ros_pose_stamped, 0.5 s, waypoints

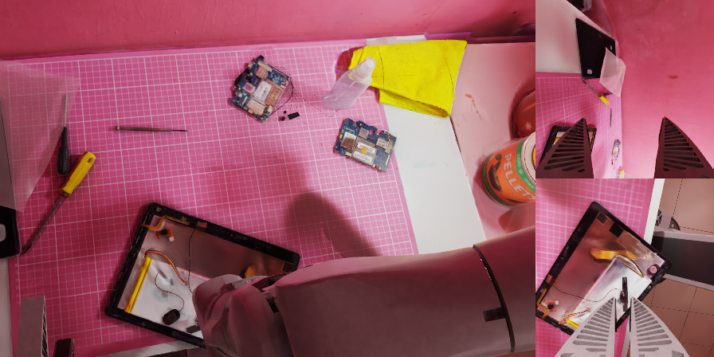R 332 84 45, -3 13 -99, -99 -16 0, 23. L 360 254 180, 93 -2 -36, 36 -1 93, 119. Camera 370 124 739, 21 -21 -96, -16 -97 18
right_pose: {position: {x: 0.3322, y: 0.0841, z: 0.0453}, orientation: {x: -0.761, y: 0.645, z: 0.053, w: 0.043}}
right_gripper: {position: 0.0226}
left_pose: {position: {x: 0.3601, y: 0.2539, z: 0.1800}, orientation: {x: 0.589, y: 0.578, z: 0.397, w: 0.403}}
left_gripper: {position: 0.1191}

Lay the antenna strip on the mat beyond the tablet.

right_pose: {position: {x: 0.3321, y: 0.0891, z: 0.0330}, orientation: {x: -0.762, y: 0.644, z: 0.054, w: 0.043}}
right_gripper: {position: 0.0219}
